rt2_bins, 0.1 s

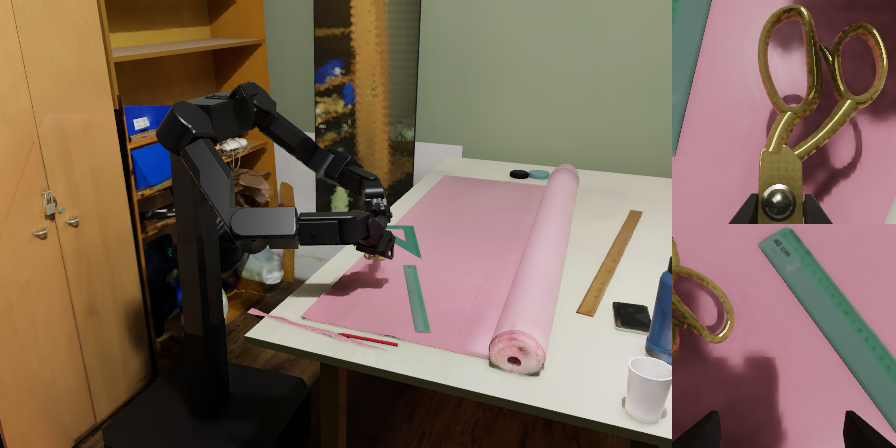R 552 -77 107, 19 63 -76, 97 -26 2, 55. L 489 89 69, 28 -57 -77, -90 -43 -1, 20. Camera 996 -1663 796, -33 88 -34, 94 35 0

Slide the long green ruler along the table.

0 138 127 125 129 128 115 222 129 138 127 127 128 142 255
